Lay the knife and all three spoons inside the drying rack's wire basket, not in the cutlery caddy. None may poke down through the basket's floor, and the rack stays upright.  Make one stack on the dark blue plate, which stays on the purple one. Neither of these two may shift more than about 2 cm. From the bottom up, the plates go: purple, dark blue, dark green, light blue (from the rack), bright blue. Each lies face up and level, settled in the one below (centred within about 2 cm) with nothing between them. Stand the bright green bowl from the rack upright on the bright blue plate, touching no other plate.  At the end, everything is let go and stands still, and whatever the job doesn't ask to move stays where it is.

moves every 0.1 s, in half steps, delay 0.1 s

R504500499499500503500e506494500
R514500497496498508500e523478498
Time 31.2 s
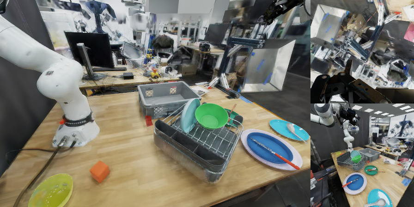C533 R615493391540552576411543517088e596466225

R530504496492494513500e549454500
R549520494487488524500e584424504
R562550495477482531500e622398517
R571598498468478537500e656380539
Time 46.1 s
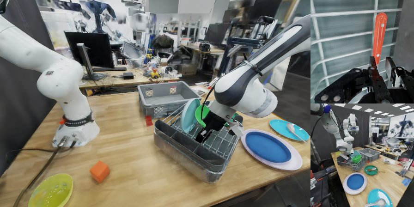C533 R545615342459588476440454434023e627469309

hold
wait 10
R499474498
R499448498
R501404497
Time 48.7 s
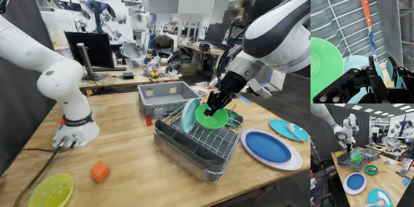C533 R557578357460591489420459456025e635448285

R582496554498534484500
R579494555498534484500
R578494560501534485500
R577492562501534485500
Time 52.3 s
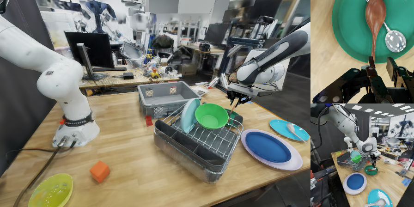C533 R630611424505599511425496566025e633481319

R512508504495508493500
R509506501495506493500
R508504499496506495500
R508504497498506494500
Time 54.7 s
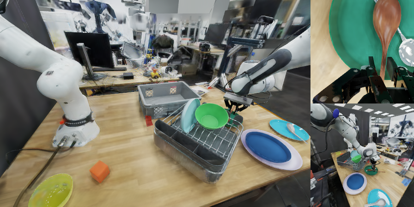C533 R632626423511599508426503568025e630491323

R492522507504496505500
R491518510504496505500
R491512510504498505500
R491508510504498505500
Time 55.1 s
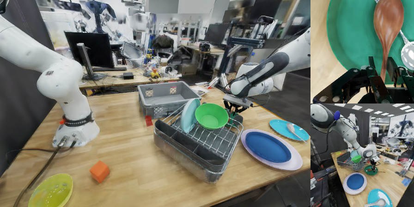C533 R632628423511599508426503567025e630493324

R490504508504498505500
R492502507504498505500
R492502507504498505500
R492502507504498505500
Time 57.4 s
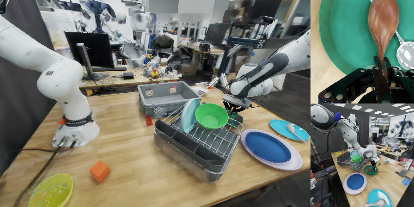C533 R631629424508599510425500566010e631494324

hold
hold
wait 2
R499474498
R499450498
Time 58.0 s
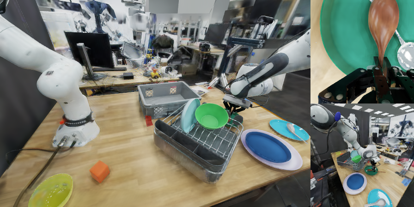C533 R631629424508599509425500567010e631493324

R497406499
R496364499
R483342489503492501491
R474334473503484501491
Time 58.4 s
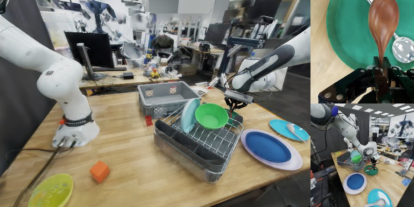C533 R630619424507599508425500567010e632487321

R456348452501470504491
R443366435501460504491
R431382424500452506491
R427390418500450506491
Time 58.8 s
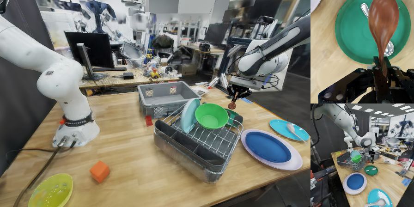C533 R623599419502600508417497555010e633472313

R427392418501448508491
R427390419501448508491
R436398425503450508491
R443406433503456508491
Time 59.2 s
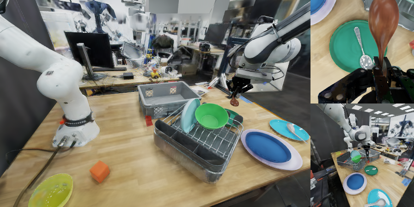C533 R611586408496600506406494534010e634461304

R447422438503460509491
R446434443503462509491
R448444448503464508491
R445454447503466508491
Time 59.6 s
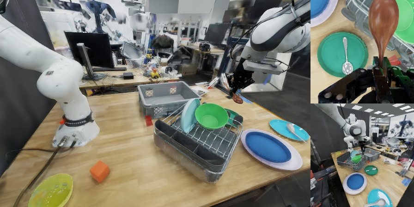C533 R599575397490599504401490509010e637453294

R442460448503466508491
R442464448503466509491
R440470449503466509491
R440476449503466509491
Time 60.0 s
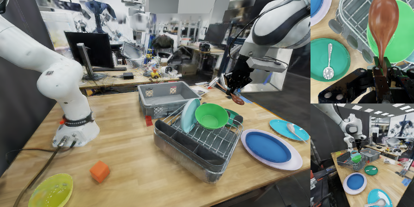C533 R589571387485599500402485491010e637450289

R440480451503468508491
R440482449503468508491
R438484450503468508491
R437484452505470507491
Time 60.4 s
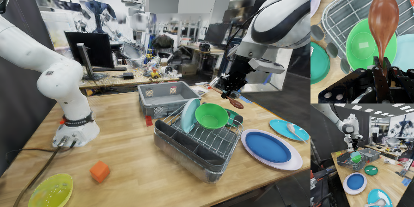C533 R579570377482598495406481473010e636448285

R434484451505468509491
R432484450505468509491
R432484452503468509491
R433484454503470509491
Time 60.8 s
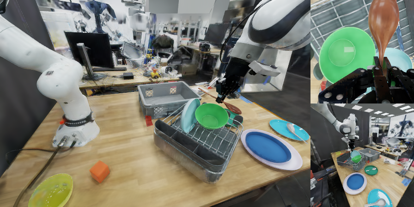C533 R568570367479597491413477457010e635447283

R433484454503468509491
R434484455505470507491
R433484454505470507491
R431486454505468509491
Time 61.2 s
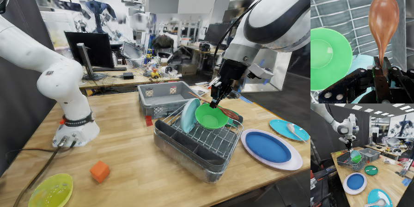C533 R558570358477596486422473443010e633447282

R432496458503466509491
R436508461503464509491
R446536474503474508491
R453562487503484508491
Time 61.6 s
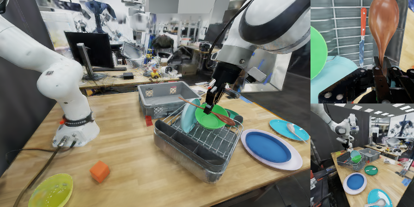C533 R548570348477595481436470429010e631447281

R461574499504492505491
R469588513506498504491
R476592523506502504491
R480592528508502504491
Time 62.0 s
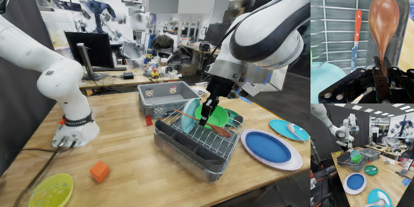C533 R545581343477595478440468426010e628451286

R484594533508504504491
R487596534508502504491
R487596534508502504491
R488588538510502503491
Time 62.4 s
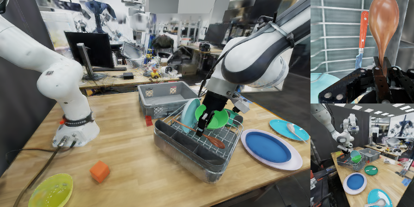C533 R545593343477595477440468426010e625456293

R489578542510502503491
R488564544510502503491
R486542545510502503491
R486534545509502501491
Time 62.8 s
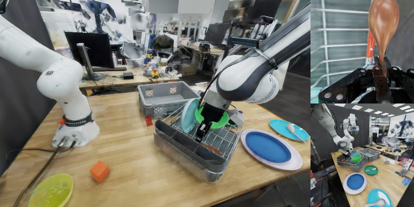C533 R546606342476594477441467427010e623462299

R485530543509502501491
R485528543511502500491
R487528543511502500491
R487524541511502500491
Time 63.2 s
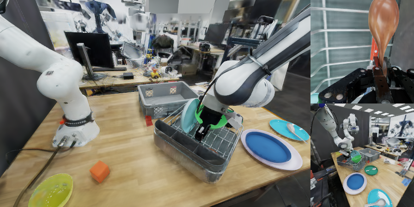C533 R546610343476594476441466427010e622465302

R487524541511502500491
R487524541511502500491
R489526540511502500491
R488524538511500500491
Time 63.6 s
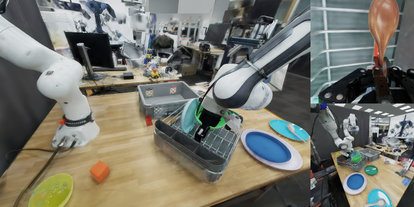C533 R546613343475594476440466427010e621467303

R488518538511500500491
R488512538511500500491
R487508541511502500491
R489506540511502500491
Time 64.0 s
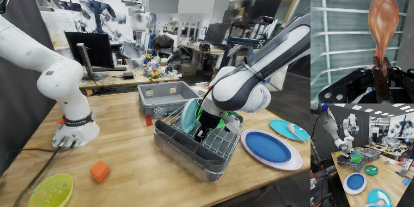C533 R546615343475594477441466427010e621468304

R490506531508502499491
R492506520
R494504508504502499514
R497502503502504499511
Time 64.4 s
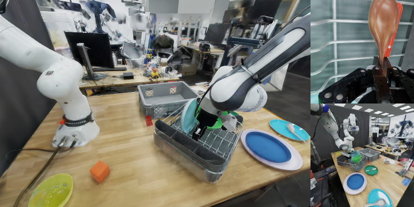C533 R545615348475595480441469425010e620469305

R500500500500502500511
hold
R504498499
R504498499
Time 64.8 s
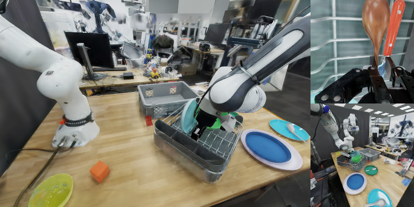C533 R544616348475595481441470425020e619470305

R504498499
R504498499
R504498499
R504498499
R503498497
R503498497
R501498496
R501498496
R501498496
R501498496
R501498496
R501498496
R501498496
